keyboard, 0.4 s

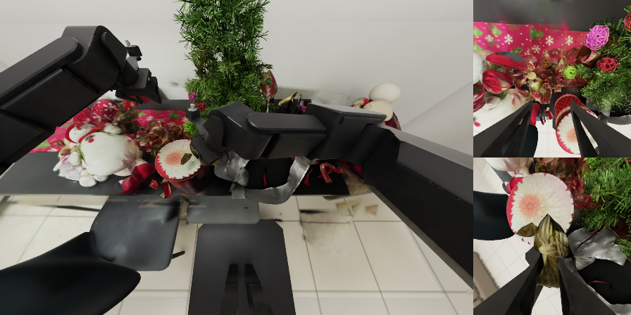R -89 337 193, -44 90 5, 63 27 72, 29. L -288 285 379, -1 96 27, 100 0 0, 60. Base. Camera 559, 0 87 49, 100 0 0

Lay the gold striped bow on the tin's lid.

R> a37 r1 w23 i2 q4 x4 L> x1
